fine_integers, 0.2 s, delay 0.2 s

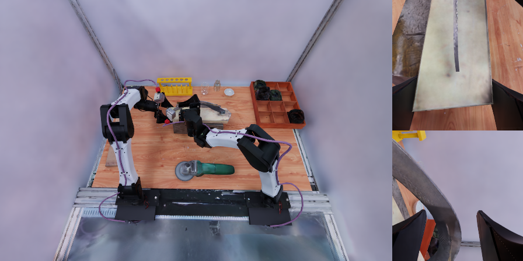R 431 45 216, 97 22 -8, 9 -7 99, 65. L 425 171 117, -1 -96 -29, -100 1 0, 85. Camera -116 13 857, 51 2 -86, 2 -100 -2
43052,4507,21575,12201,13961,13862,6470,42474,17143,11729,14182,-14308,10509,8460

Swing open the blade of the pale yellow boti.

43375,2255,25082,14426,12329,15485,6378,42473,17219,11441,14255,-14381,10437,4353
